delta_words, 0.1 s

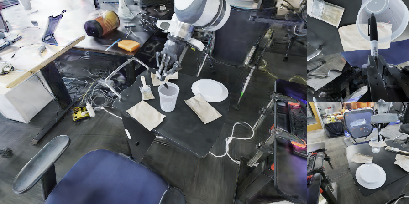R 31 405 566, -34 92 -22, 60 3 -80, 11. Camera 586, -1 69 72, 100 1 0

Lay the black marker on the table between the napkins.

R right 13 up 30 near 7 tipnear 1 tipright 2 close 11
